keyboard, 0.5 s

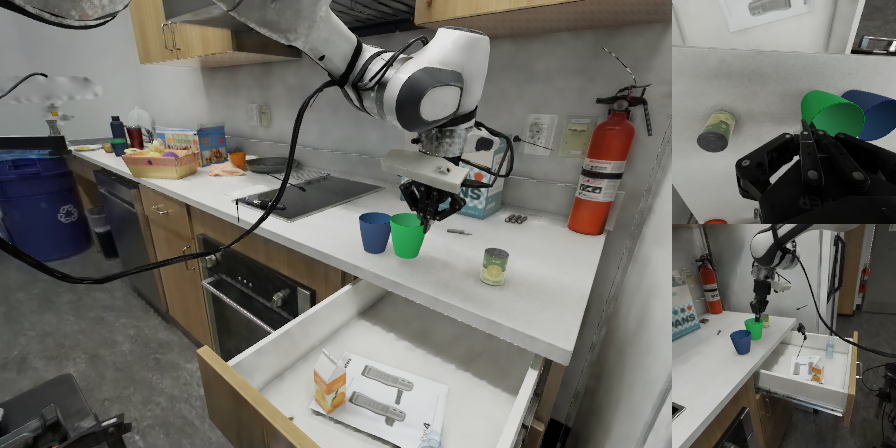R 182 249 623, 0 97 25, -78 -16 61, 3. Camera 537, 0 37 93, 100 0 0

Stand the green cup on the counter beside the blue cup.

> d1 f8 w2 x3
